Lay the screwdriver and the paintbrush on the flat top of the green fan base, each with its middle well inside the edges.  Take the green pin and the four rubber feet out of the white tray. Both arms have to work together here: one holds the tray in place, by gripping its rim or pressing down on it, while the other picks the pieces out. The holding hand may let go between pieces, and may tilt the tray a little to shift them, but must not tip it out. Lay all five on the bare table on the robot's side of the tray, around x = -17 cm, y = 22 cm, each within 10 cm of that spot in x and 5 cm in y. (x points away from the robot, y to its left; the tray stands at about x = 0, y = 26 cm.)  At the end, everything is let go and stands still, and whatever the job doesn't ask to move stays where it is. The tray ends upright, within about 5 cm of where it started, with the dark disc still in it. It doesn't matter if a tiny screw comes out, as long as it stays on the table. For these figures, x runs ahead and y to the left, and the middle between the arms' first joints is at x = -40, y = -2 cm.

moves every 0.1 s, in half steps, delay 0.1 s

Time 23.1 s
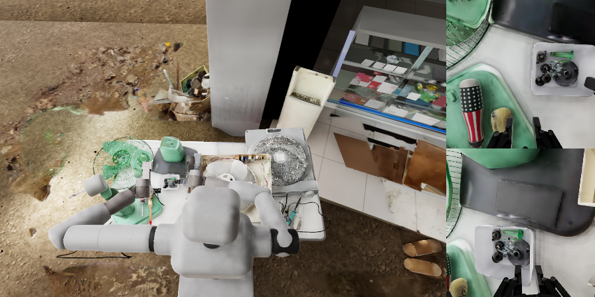C559 R435826388451584525587550502018e542760346 L408817375498595532599499510027e362725297

R500502500500500500495 L539504562506508502495
R500502500500500500495 L537504556506506502495
R500502500500500500495 L526504537504504500495
R500502500500500500495 L523508525500504500495
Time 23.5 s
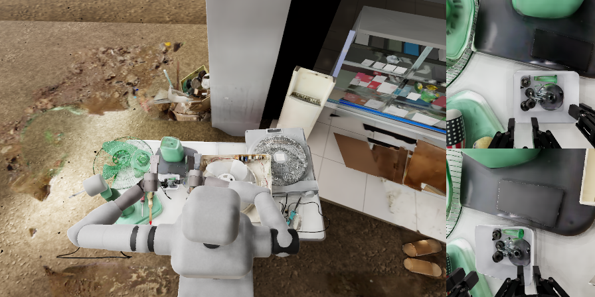C559 R435826388451584524587550502011e542760346 L414818386498593537600500507021e367741302

R500500500500500500495 L519512523500502500495
R500500500500500500495 L521512523500502500495
L517510517500502502495
L515506515500504502495
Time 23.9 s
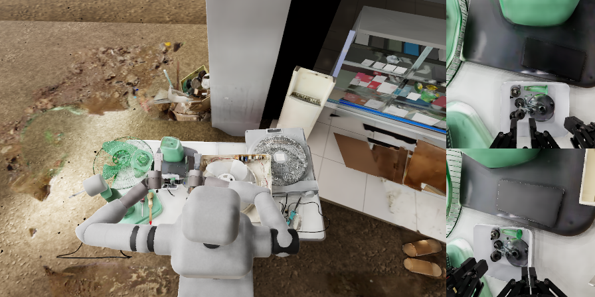C559 R435826388451584524587550502001e542760346 L418820391497593537600500506015e371748305

Re502492508 L513506511500504500495
Re502490508 L509504512500502500495
L511506512500502500495
L511506512500502500495
